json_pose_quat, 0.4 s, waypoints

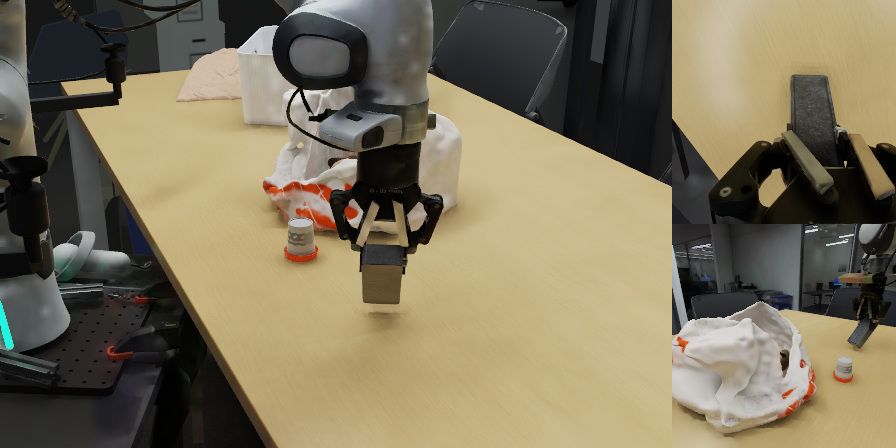R 507 -75 93, -3 0 -100, 100 -4 -3, 47. Camera 471 -1087 591, -2 92 -40, 100 2 0
{"arm": {"position": [0.507, -0.075, 0.093], "rotation": [0.010, -0.721, -0.692, 0.009], "gripper": 0.047}}

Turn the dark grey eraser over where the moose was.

{"arm": {"position": [0.499, -0.067, 0.102], "rotation": [-0.124, -0.691, -0.702, 0.121], "gripper": 0.008}}
